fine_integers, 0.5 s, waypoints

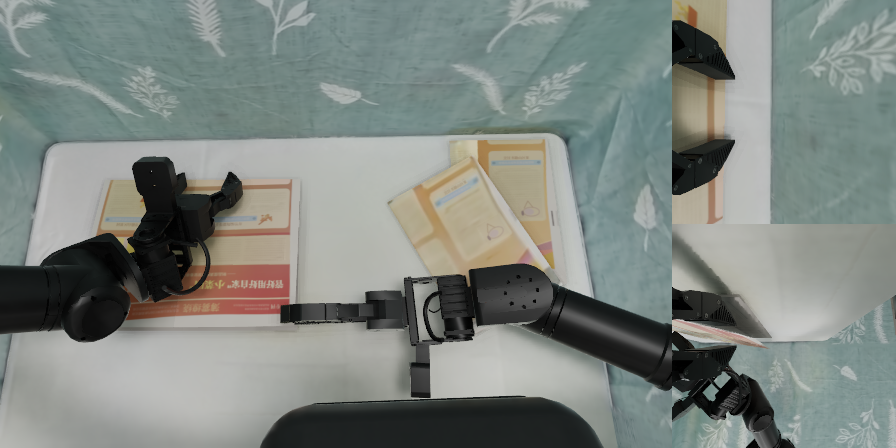R 213 96 58, 3 98 -17, 2 17 98, 27. L 466 247 15, 71 -2 -70, -3 -100 0, 79. Camera 156 29 761, 28 -1 -96, -5 -100 0
21316,9621,5770,463,23967,20140,2667,46570,24671,1451,28838,-414,12110,7909

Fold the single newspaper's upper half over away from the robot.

21963,10327,6999,445,23581,20381,2696,46482,24666,1480,28837,-411,12083,7814
